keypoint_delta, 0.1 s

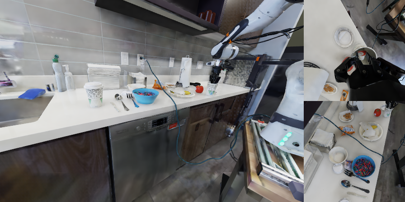R 566 166 935, 2 100 0, -3 0 -100, 36. Camera 259, 3 36 93, 100 -8 0

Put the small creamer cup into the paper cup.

R503505499494500498496501507
